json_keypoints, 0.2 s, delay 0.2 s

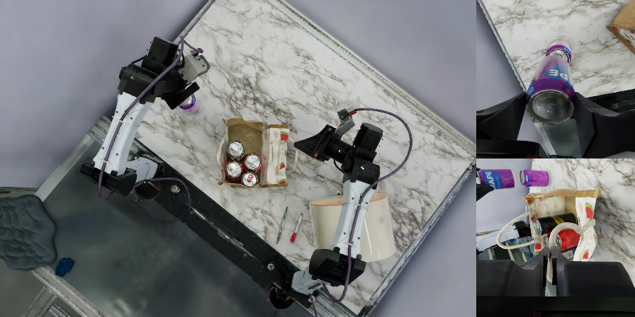R 364 -20 209, -3 86 -50, 29 -47 -83, 8. L 256 368 242, 37 -4 -93, -29 -95 -7, 66. Camera 155 47 1204, 6 5 -100, 62 -78 0
{"right": {"points": [367.8, -123.7, 269.1, 360.3, -13.3, 220.6, 368.5, -26.7, 197.1]}, "left": {"points": [211.9, 373.2, 353.9, 243.4, 327.2, 239.3, 268.7, 409.2, 245.6]}}

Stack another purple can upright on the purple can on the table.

{"right": {"points": [368.0, -123.7, 269.2, 361.7, -15.3, 217.3, 367.4, -24.7, 200.7]}, "left": {"points": [218.0, 374.2, 345.0, 251.7, 330.2, 233.0, 274.5, 395.9, 235.6]}}
